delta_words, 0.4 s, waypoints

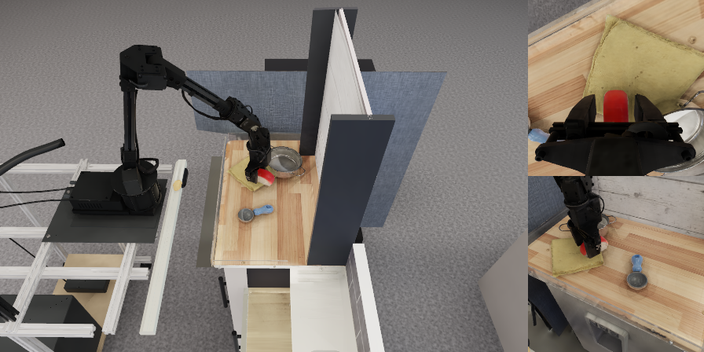R -20 713 647, 2 100 1, 42 -2 91, 42. Camera 747, 0 75 66, 100 0 0

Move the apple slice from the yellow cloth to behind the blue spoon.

R down 4 near 2 ccw 1 close 42
